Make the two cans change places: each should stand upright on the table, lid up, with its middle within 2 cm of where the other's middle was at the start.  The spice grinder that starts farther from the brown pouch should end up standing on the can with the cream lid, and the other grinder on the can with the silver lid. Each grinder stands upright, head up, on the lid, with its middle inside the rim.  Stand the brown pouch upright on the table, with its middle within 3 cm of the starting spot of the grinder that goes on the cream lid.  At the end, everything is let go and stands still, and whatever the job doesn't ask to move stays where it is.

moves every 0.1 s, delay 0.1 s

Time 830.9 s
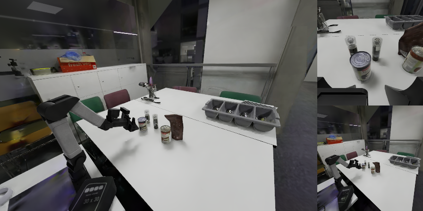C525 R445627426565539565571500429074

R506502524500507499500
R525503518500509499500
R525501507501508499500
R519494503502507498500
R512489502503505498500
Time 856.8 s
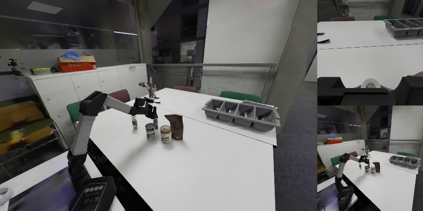C525 R486621450565542563569500428044

R499406504503505497490
R501413503506505495490
R501410501506508495490
R500421484504511497490
R501424469503514499490
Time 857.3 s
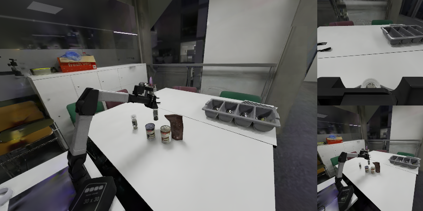C525 R488598452568541560567499425044

R495440456503514499490
R489452450503513498490
R488463447504513497490
R491476458504510498490
R489490463504509498490
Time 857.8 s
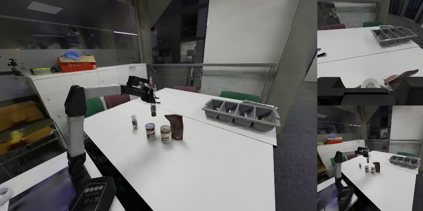C525 R485582438575542551557498418044

R486498466504509497490
R482502464505509497490
R488491472507508495490
R497486485510506492490
R503485495511505491490
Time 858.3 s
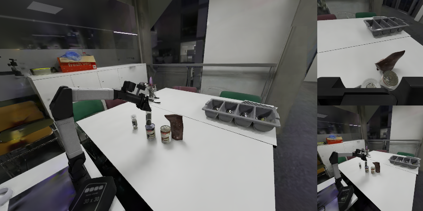C525 R478591424576550542551495414044

R505490499511504491490
R505493500509504492490
R505490500509503492490
R504488500509503493490
R503491499508503494490
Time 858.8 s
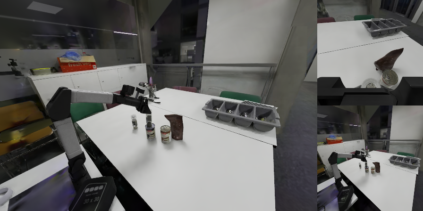C525 R478595422578546542549496413044

R502493499507502495490
R501496498506502496490
R500499497505502497490
R500500497504502497490
R500499497504502498490
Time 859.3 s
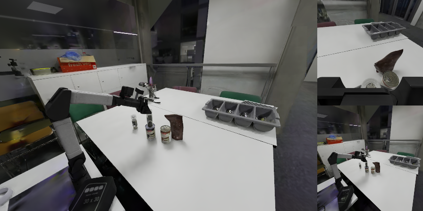C525 R478595423580541543548498413044

R499499497503502499490
R499499497502502499490
R499499496502502499490
R499499496502502499490
R499499497
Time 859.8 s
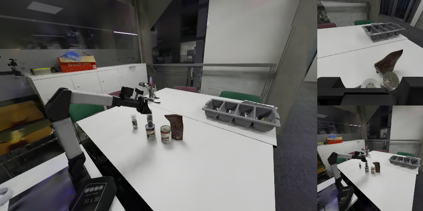C525 R478595423581540543548499412044

R499499498
R499499498
hold
hold
hold
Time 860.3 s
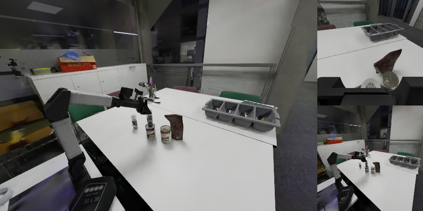C525 R478595422582539543547500412044

hold
hold
R500499500500500500517
R500499500500500500517
R500499500500500500517
hold
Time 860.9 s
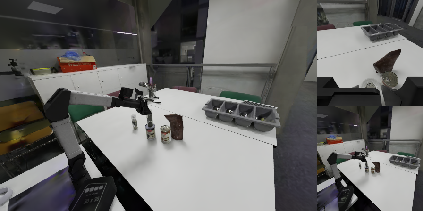C525 R478595422582539542546499411060

hold
hold
hold
hold
R488494498501499500515
R476489494501498500515
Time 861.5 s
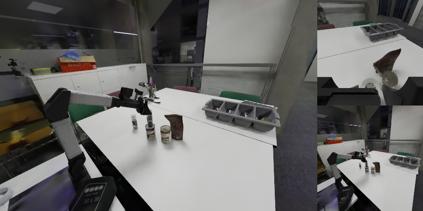C525 R478595421582539542546499411063

R466471487500503500507
R461456486500507501500
R483452489500516502500
R507454491499523503500
R540478492498528504500
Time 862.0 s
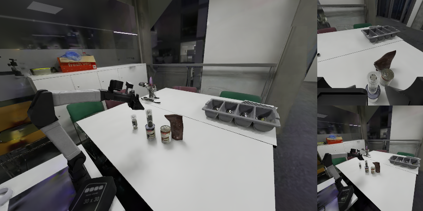C525 R467579419584537540542501409074

R561509491495530506500
R571538495493530508500
R572546499494530509500
R558544512497524506500
R545540520500519503500
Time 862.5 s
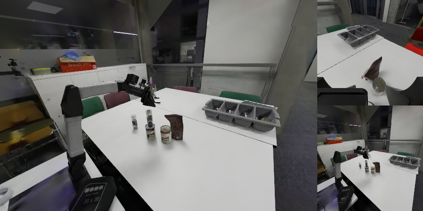C525 R491580420590542507508499400074

R532534513500513501500
R527530505500508500500
R518520499500505500500
R513510499501503499500
R511506501502502498500
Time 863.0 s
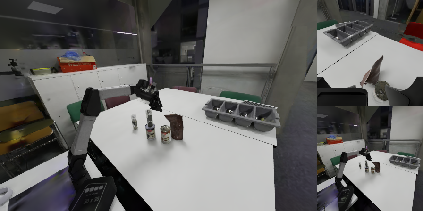C525 R501591423589545495496497400074

R509506504
R508506505
R507507505
R506508504
R505508502
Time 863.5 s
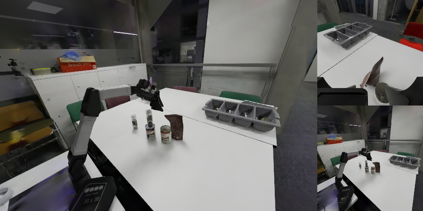C525 R502590424590543495495499400074

R503506501
R502502500
hold
hold
hold
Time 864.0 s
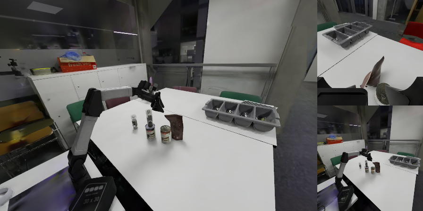C525 R503593424590543495495499400074

hold
R503504500
R507508499
R515517499
R520526498
R524532499
R525533500498498502500
R524530502498497502500
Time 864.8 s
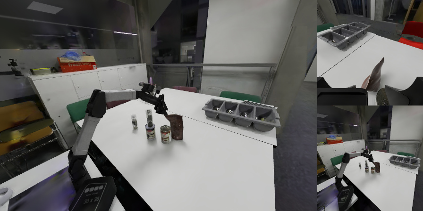C525 R511599422590542492491500400074

R524524504499496501500
R521512506501496500500
R518502507502496499500
R513496508502496498500
R510496508501495498500
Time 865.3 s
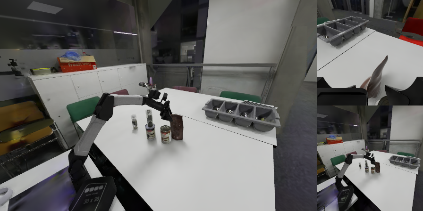C525 R519610421589544490490498401074

R505498507500495499500
R503500506500496500500
R502499505500496501500
R501500505500497501500
R501500505500497501500
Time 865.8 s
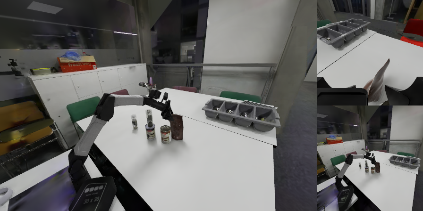C525 R520609422590543492491499400074

R501500504500497501500
R500500503499497501500
hold
hold
hold
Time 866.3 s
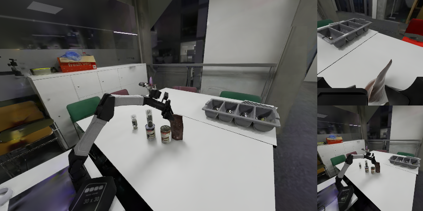C525 R521609423590543494494500400074

hold
hold
hold
R499501499500500500460
R499501499500500500460
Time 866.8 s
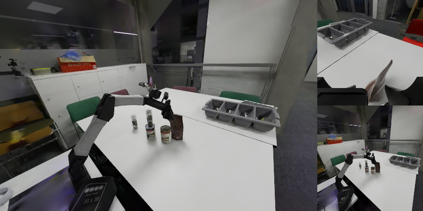C525 R521609423590543495495499400068

R499501499500500500460
R499501500500500500462
R499501500500500500480
R499501500500500500486
R499501500500500500488
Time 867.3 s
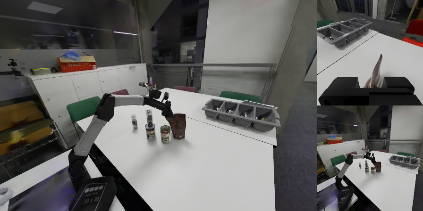C525 R521609423590543495494499400013

R499501500500500500488
R499501500500500500489
R499490500
R499479500
R492462510500497501490
R486446521501494500490
R482450532503490498490
R475462541504486497490
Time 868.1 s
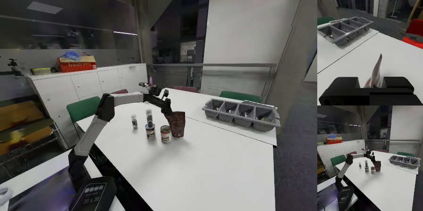C525 R520602424589546496497498400013

R470479544503484498490
R468482542503483498490
R471473540505483496490
R475461539508484493490
R475451539512484492490
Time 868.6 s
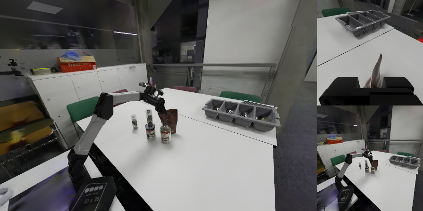C525 R507608439585552512517494402013

R471452540512483492490
R469452540512483492490
R467453539512483492490
R466454538513482493490
R465455536513483493490
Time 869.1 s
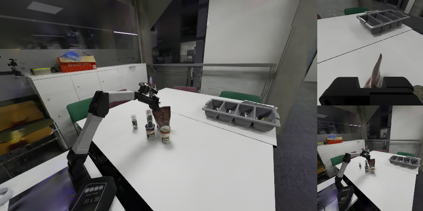C525 R494608451579553531537498407013

R463455534513483494490
R461455532513483494490
R460456531512482494490
R459458531512482495490
R460459531513483495490
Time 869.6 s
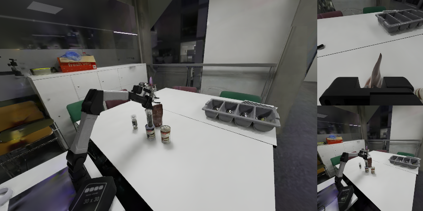C525 R478608460570553548556502417012

R463461529513484495490
R472461523512488495490
R483468518512492495490
R491475514511495495490
R496479510510496495490
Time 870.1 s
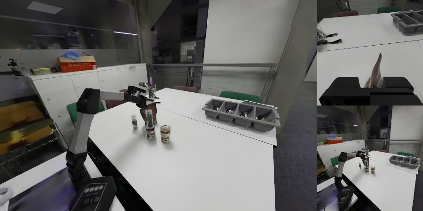C525 R466608466562552559567505426012

R496483510509497496490
R495485509508497497490
R495487508507497498490
R494490507506497498490
R493492507505497499490
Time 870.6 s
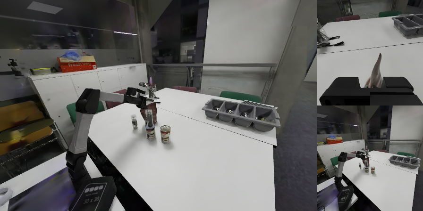C525 R466609468562547563568506427012

R492495506504497499490
R492497506503497500490
R491497505502497500490
R491497505501497501490
R491497504501497501490
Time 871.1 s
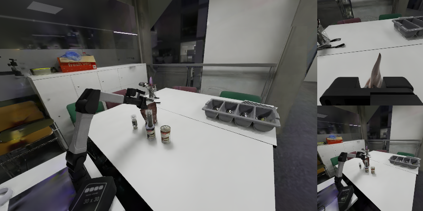C525 R467609468563544564569507428012

R491497504501497501490
R491497504501497501490
R491497504501497501490
R491497504501497501490
R492497503
R493497503
R495497501
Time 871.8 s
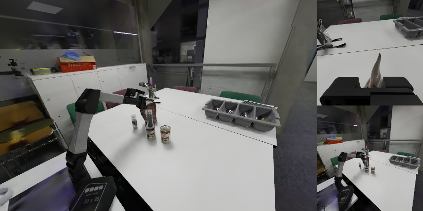C525 R465609469562543566570507429012

R498497500
R501497499
R502497498
R502497498
R502497498
R502497498
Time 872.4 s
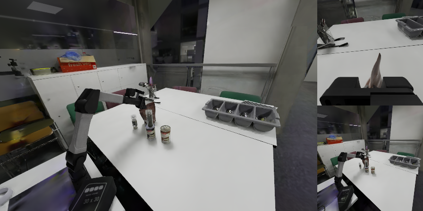C525 R464609470560544567571508430012

R503497498
R503497499
R503497499
R503497499
R503497499500501499540
R503497499500501499540
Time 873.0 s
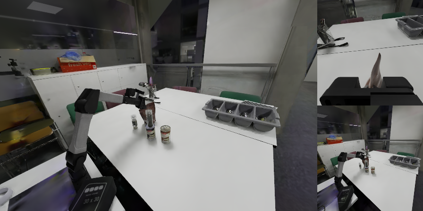C525 R464609470560544567571509430014

R503497499500501499537
R503497500500501499515
R502497501
R502497501
R502496501
